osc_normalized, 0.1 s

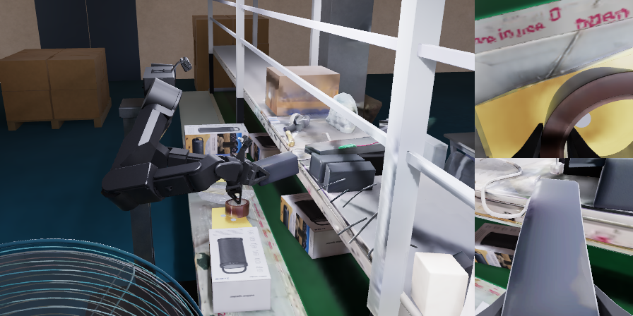R 309 -482 467, 88 36 -30, 38 -93 -2, 52. L 321 119 86, 27 -4 -96, -21 -98 -2, 18. Camera 50 -1820 1011, 13 93 -34, 99 -14 0

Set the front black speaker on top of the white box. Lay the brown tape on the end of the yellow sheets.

[-0.080, -0.013, -0.131, -0.010, -0.003, -0.059, 0.74, -0.001, -0.095, -0.043, -0.013, -0.011, -0.031, 1.00]
